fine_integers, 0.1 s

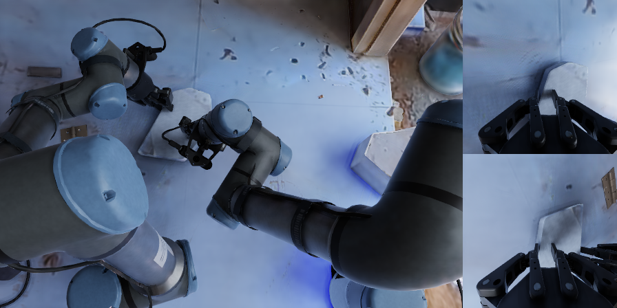R 395 134 42, 16 35 -92, 40 83 39, 31. L 490 230 40, -4 -36 -93, -13 -93 36, 33. Camera 74 16 973, 29 2 -96, 3 -100 -1
39467,13406,4212,6625,29269,5937,3070,48967,22987,3959,27696,-1877,-265,3311

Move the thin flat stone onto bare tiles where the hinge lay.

39522,14998,4630,5960,29387,6209,2996,48289,24231,4050,27640,-1348,-225,3333
